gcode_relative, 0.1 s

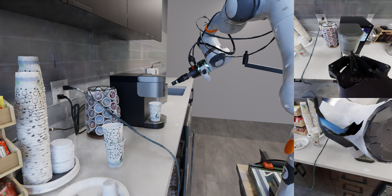R 457 -577 286, 86 5 -50, 6 -100 0, 0. Camera 275 543 438, 29 -93 -21, -95 -30 0

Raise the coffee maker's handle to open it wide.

G91 G1 X7.7 Y0.5 Z0.4
